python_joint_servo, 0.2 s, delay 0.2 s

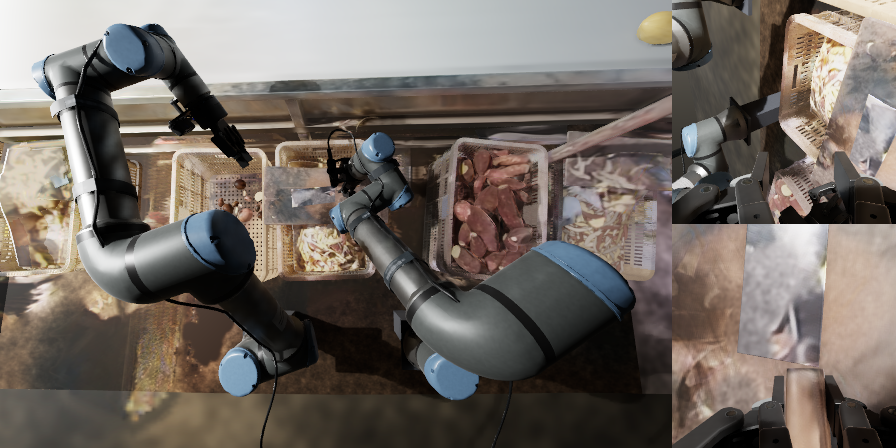R joints -58 -120 -106 -37 109 -68, 550 12 301, -6 33 -94, 98 19 0, 28. L joints -70 -132 -49 -143 78 -86, 562 271 527, -66 -46 -59, 60 13 -79, 46. Camera 308 3 1171, 12 3 -99, 0 -100 -3
right.servo_j([-1.013, -2.088, -1.845, -0.650, 1.898, -1.194])
right.gripper.move(0.028)
left.servo_j([-1.230, -2.299, -0.851, -2.490, 1.360, -1.504])
left.gripper.move(0.046)

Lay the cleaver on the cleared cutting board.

right.servo_j([-1.012, -2.096, -1.849, -0.640, 1.898, -1.193])
right.gripper.move(0.000)
